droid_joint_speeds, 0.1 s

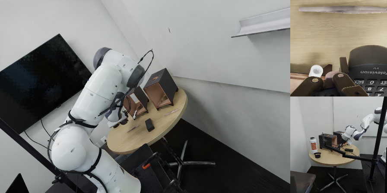R joints 5 66 68 -128 -114 139 66, 594 -114 91, 48 -7 -87, 16 99 1, 48. Camera -583 -255 579, 94 -8 -34, -26 -80 -54

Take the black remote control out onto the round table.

[0.23, 0.10, -0.05, 0.22, 0.01, 0.00, -0.05, 0.92]
